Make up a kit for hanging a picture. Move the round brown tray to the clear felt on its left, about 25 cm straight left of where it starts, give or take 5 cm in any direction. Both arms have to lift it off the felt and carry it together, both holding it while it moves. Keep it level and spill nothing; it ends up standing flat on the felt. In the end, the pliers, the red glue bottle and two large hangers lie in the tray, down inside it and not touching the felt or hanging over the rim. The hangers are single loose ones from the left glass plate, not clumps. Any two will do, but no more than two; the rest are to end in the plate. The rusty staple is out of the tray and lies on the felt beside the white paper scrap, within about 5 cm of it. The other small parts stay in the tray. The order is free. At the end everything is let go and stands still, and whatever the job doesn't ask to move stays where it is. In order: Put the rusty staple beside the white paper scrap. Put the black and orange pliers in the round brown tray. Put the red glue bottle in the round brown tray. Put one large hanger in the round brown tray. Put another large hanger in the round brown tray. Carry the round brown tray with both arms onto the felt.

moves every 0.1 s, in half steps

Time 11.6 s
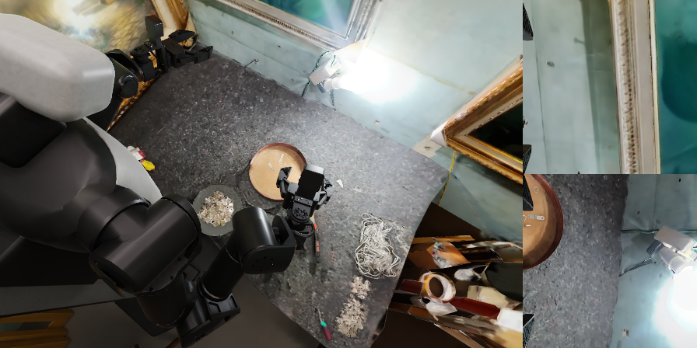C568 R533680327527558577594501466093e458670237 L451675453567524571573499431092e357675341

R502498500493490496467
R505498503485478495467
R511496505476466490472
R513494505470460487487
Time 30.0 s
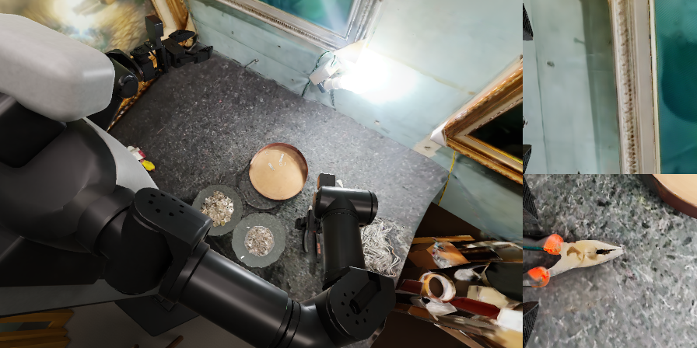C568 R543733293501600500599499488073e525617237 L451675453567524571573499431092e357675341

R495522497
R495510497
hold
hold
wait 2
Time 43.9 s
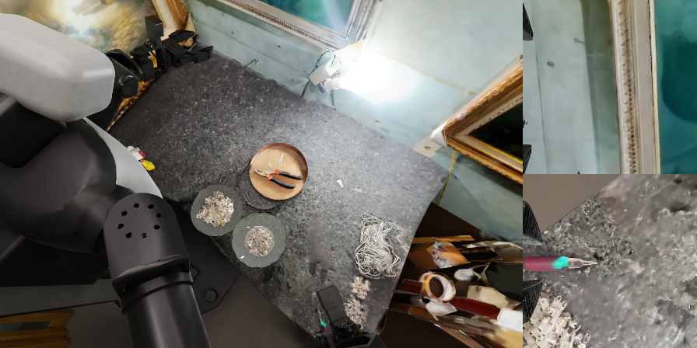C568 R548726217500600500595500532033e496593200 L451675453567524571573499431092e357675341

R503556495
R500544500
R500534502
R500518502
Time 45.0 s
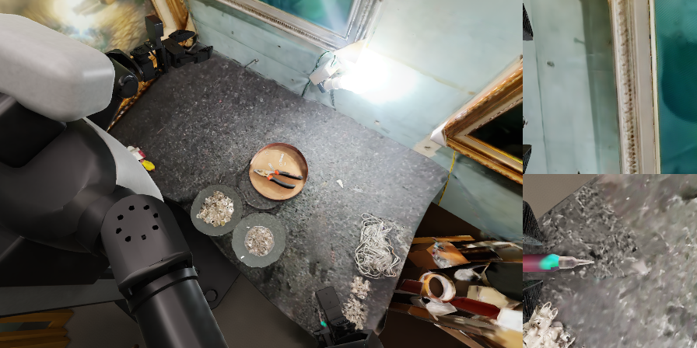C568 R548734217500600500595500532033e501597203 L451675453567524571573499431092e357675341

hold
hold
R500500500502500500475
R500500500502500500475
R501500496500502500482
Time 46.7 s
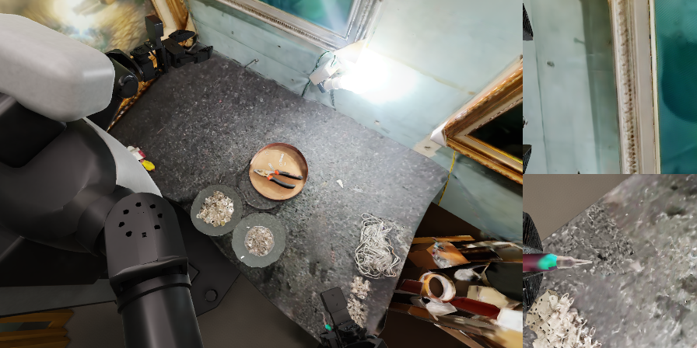C568 R548719217500600501595500532017e492590198 L451675453567524571573499431092e357675341

hold
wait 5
R495500530
R491502559500504500490
R482504605
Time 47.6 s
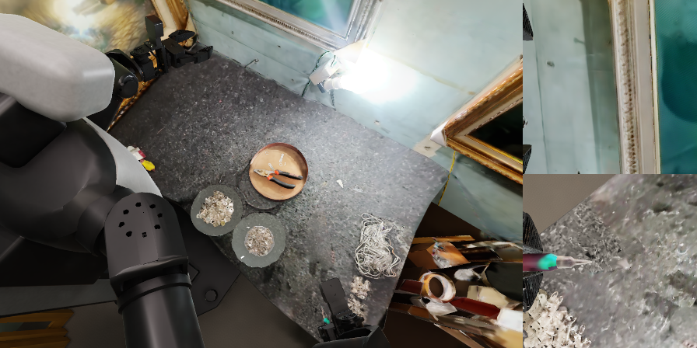C568 R547718221500600499595501530017e493590198 L451675453567524571573499431092e357675341

R481502627502502500490
R478502641504502501490
R481502639504504499490
R479502639
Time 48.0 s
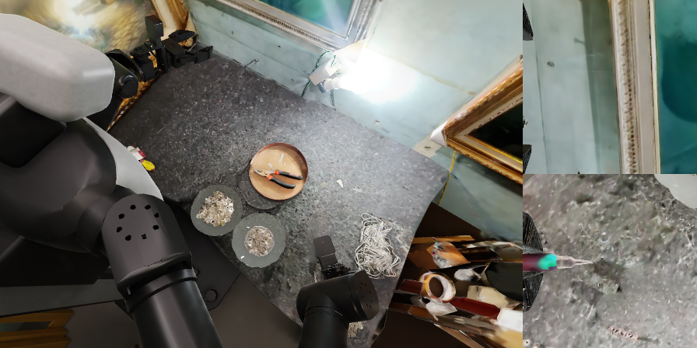C568 R543719248500600499597500525017e503595205 L451675453567524571573499431092e357675341

R479500639502502500490
R479500637502504500490
R481498639
R481500637504502499490
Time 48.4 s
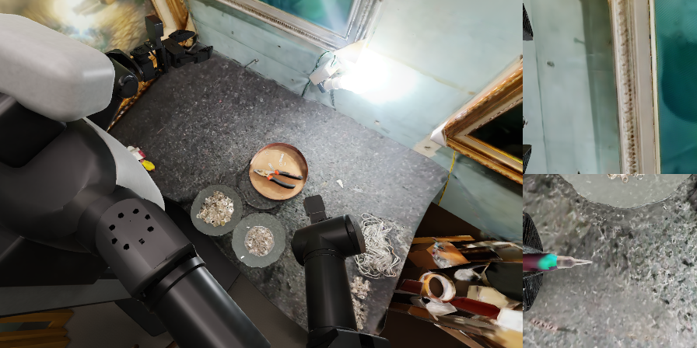C568 R538720275500600500598500521017e516602219 L451675453567524571573499431092e357675341

R480500633502504498490
R483500627500504500490
R484500632500504500490
R489498631500504498490
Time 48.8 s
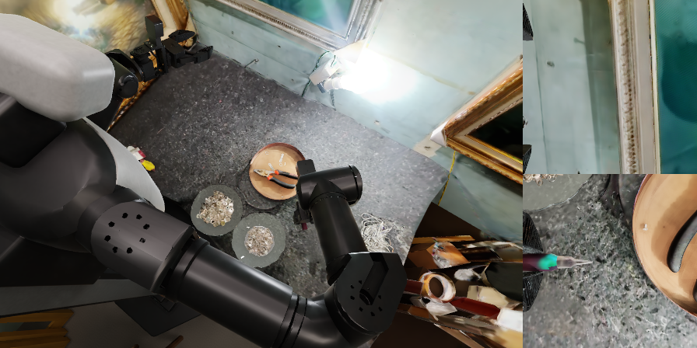C568 R533720301499600499598501517017e528605242 L451675453567524571573499431092e357675341

R487498630502504498490
R483502627502506498490
R481502627500506500490
R481502627500506500490
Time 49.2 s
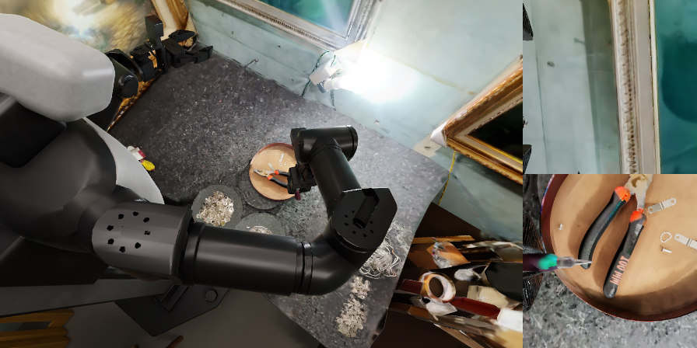C568 R529720327500600500599500513017e531609267 L451675453567524571573499431092e357675341

R483500629
R480502625500506500490
R480502625500506500490
R487518595
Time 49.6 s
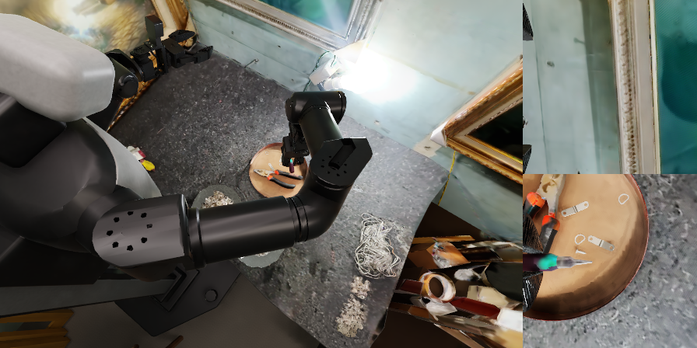C568 R526721351500600500599500510017e526612289 L451675453567524571573499431092e357675341

R491534566500504500490
R498550526
R499554506
R499544494
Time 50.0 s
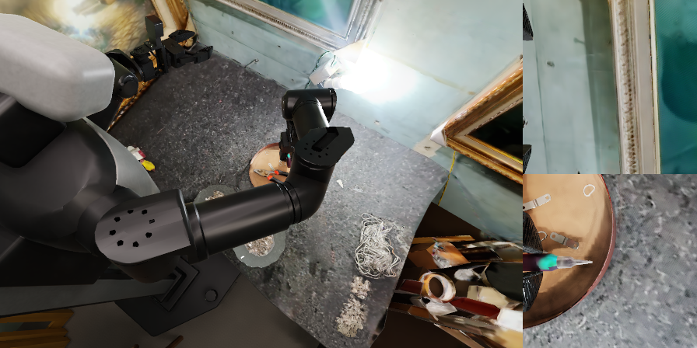C568 R525730357500600500600500508017e521617298 L451675453567524571573499431092e357675341

R498530498
R500514502
R500506500
hold
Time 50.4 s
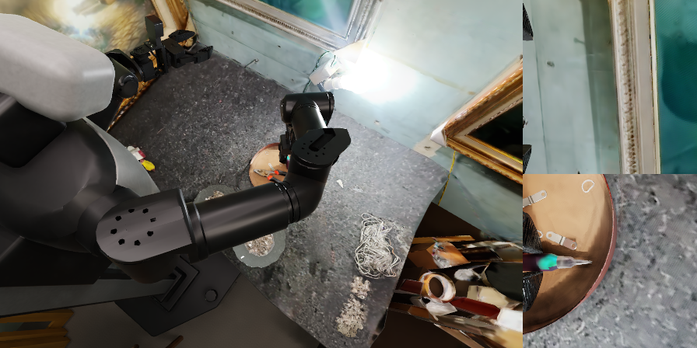C568 R525732357499600500600501508017e521618298 L451675453567524571573499431092e357675341

hold
R500500502500500498514
R500500502500500498511
R498472502500500500509
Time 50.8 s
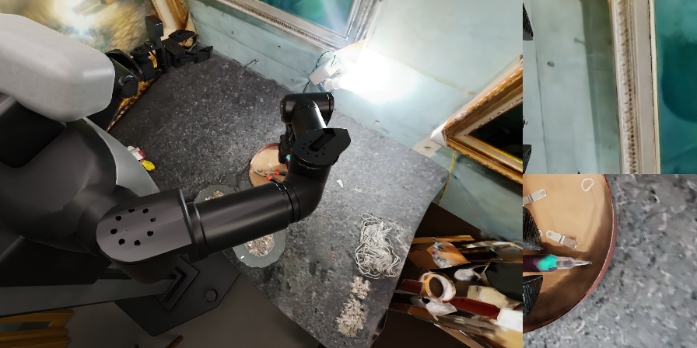C568 R525732357500600499600500508025e521618297 L451675453567524571573499431092e357675341

R498442500
R487428485502498502500
R468432462503498507500
R446454430500496510500
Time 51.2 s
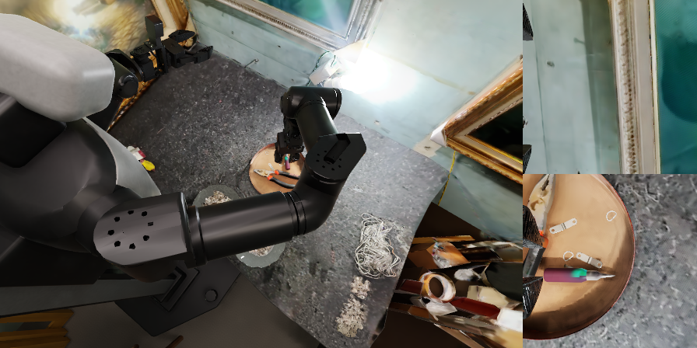C568 R519720350496600499599504509027e526613290 L451675453567524571573499431092e357675341

R433468415499494512500
R425476405499494514500e525480417
R426476403499496514500e521476419
R430474402497494512500
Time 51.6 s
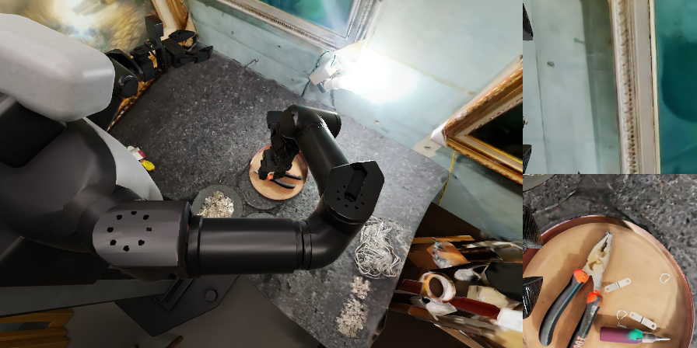C568 R504714331486599498598514513027e530610273 L451675453567524571573499431092e357675341

R428476404497494514500
R427476406499494514500
R429478406499496512500
R443484426498496510500
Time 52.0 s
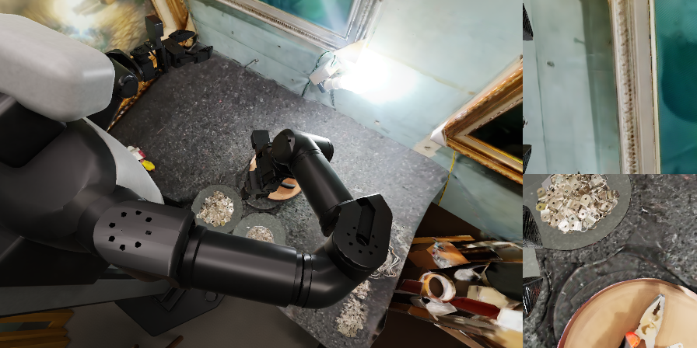C568 R490709313477597496596523516027e531608258 L451675453567524571573499431092e357675341

R457488443498496508500
R480494471
R494498490
hold
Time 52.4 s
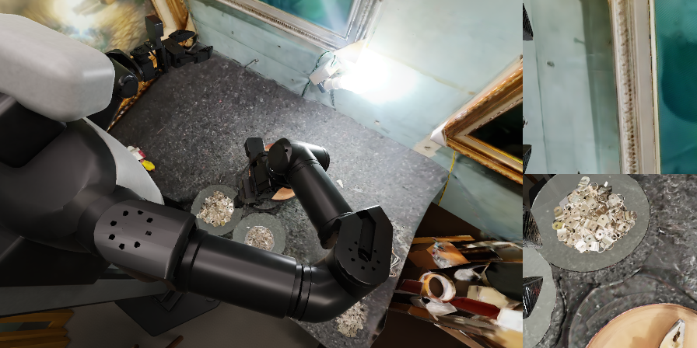C568 R485708308474596495595526517027e530608253 L451675453567524571573499431092e357675341

hold
R489506495499514496494
R477512491497526493494
R459522474494538490495
R449526472494546488500
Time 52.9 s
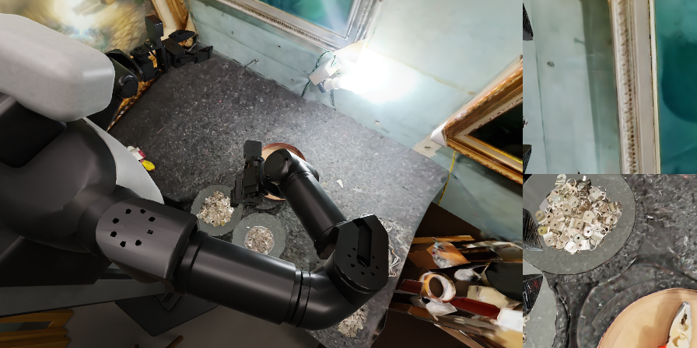C568 R481711307481598501598519494021e530610249 L451675453567524571573499431092e357675341

R439528462492548490500
R439526464492550488500
R435526463492550488500
R433526462492550490500
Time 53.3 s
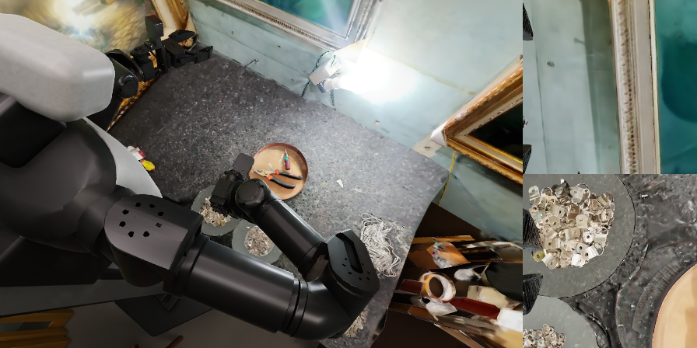C568 R470717303492600503589508456021e527615245 L451675453567524571573499431092e357675341

R435526463492548492500
R435524463492546492500
R445520469493534494500
R451514472495522497500
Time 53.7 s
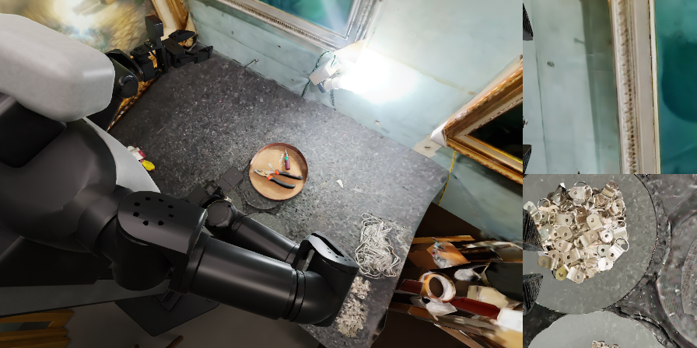C568 R461721299500600501572501431021e525626248 L451675453567524571573499431092e357675341

R477508485497510497500
R484502488
R499500496
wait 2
R499520496
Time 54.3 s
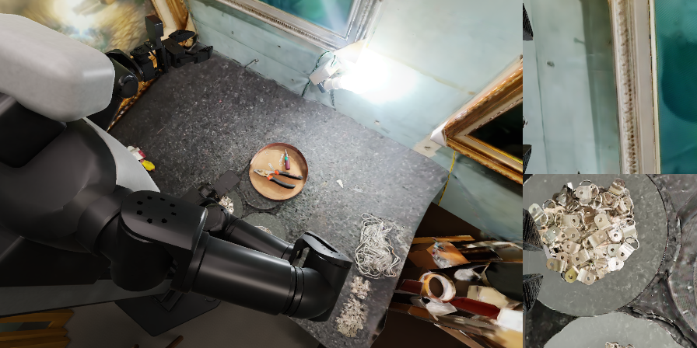C568 R458722297500600500570500429021e524629249 L451675453567524571573499431092e357675341

R499540496
R501542496
R501534496
R500526498
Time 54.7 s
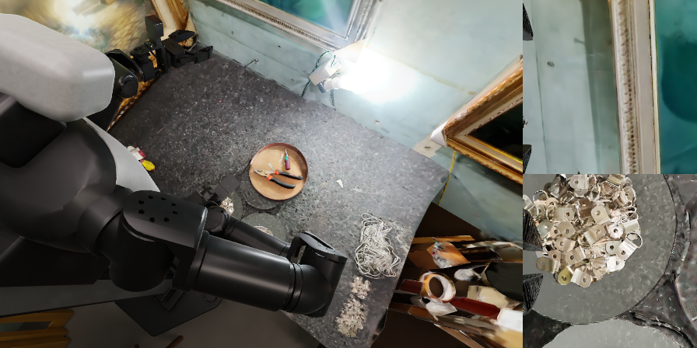C568 R458730297500600500571500429021e523632250 L451675453567524571573499431092e357675341

R500520498
R500510500
hold
hold
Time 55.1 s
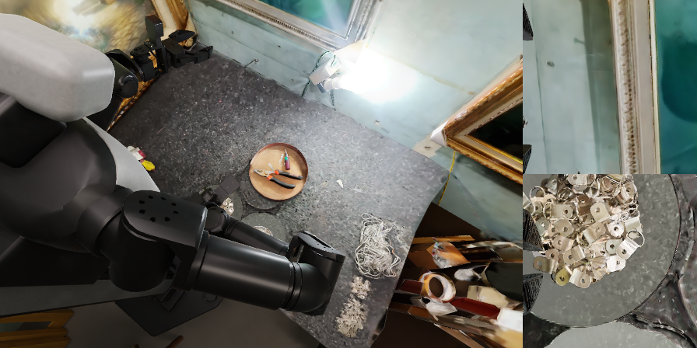C568 R458731297500600500571500429021e523633251 L451675453567524571573499431092e357675341

hold
hold
R502500500500502500487
R502500500500502500487
R500500498500500500490
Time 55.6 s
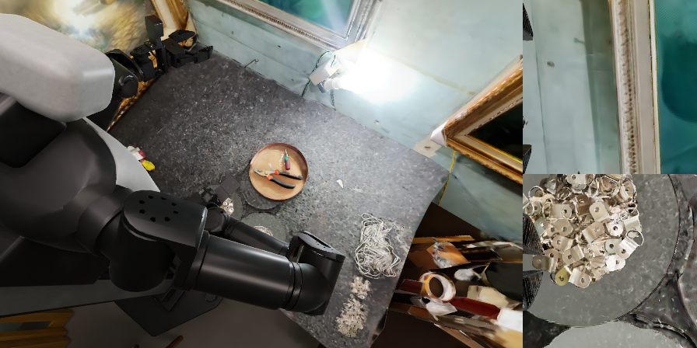C568 R458731297500600500570500429014e523633251 L451675453567524571573499431092e357675341

R500500500500500500494
R500500500500500500494
R500500500500500500494
R500492500
R500486500
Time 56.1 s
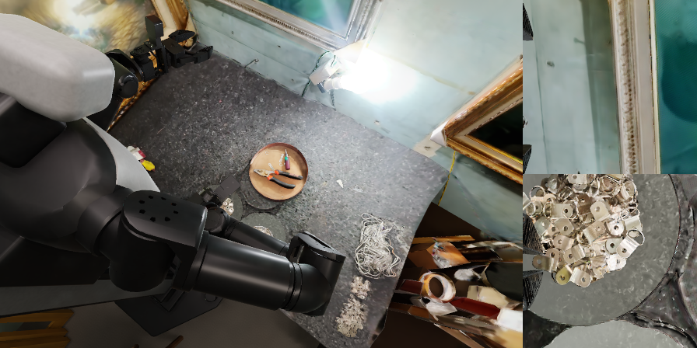C568 R458731297500600500570500429014e523632250 L451675453567524571573499431092e357675341

R500468500
R502456502
R501454504
R501458506
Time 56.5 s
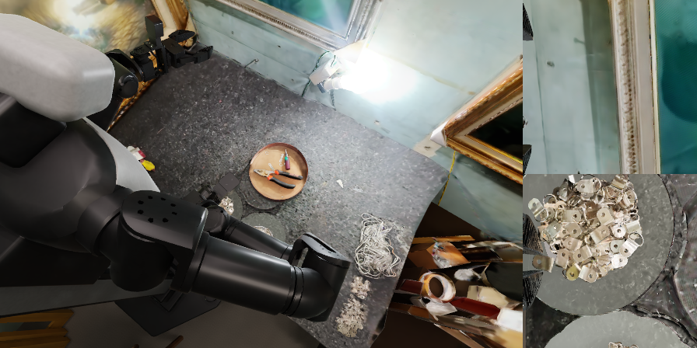C568 R458723296500600500570499429014e524630249 L451675453567524571573499431092e357675341

R501476504
R501490504
hold
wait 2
R526498522500496500490
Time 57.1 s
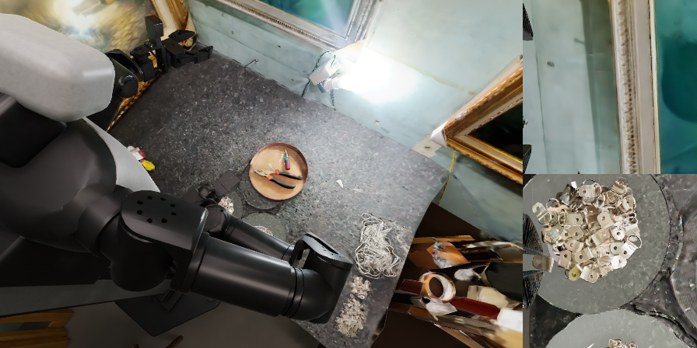C568 R458721297499600499571500430014e524628248 L451675453567524571573499431092e357675341

R552498541500494500490
R592498572503494497490
R609498582503492497490
R622496593505492495490
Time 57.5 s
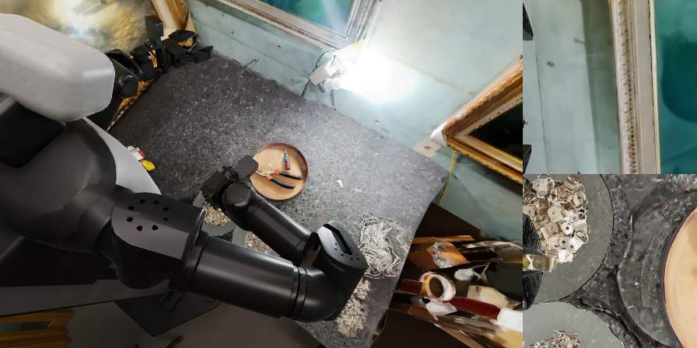C568 R474721308499600499576500435014e527620251 L451675453567524571573499431092e357675341

R621496591503490497490
R619496591503490497490
R617496592503492497490
R592512572502494498490
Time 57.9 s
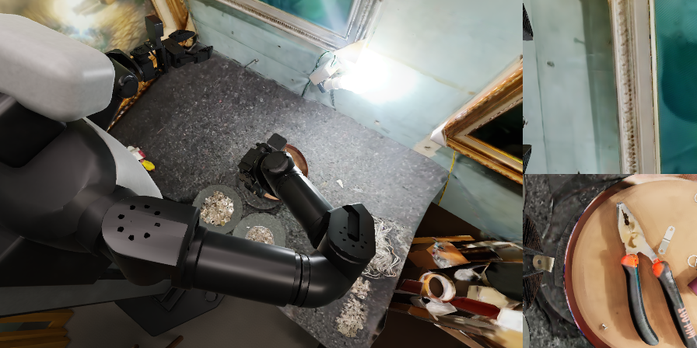C568 R496721325499600499581500441014e530616258 L451675453567524571573499431092e357675341

R571526557502496498490
R535544524
R514552509
R497548495
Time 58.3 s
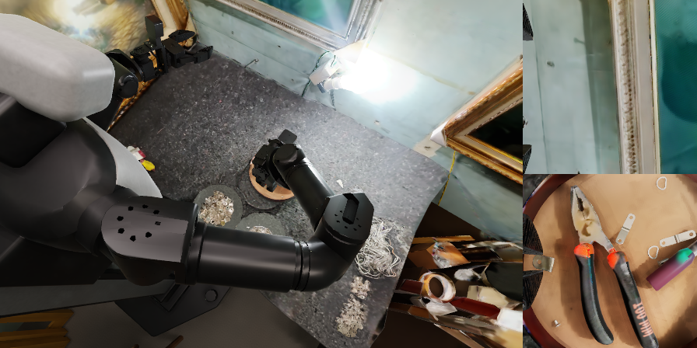C568 R503729330500600500582500442014e529618264 L451675453567524571573499431092e357675341

R497534495
R500516498
R500508498
hold
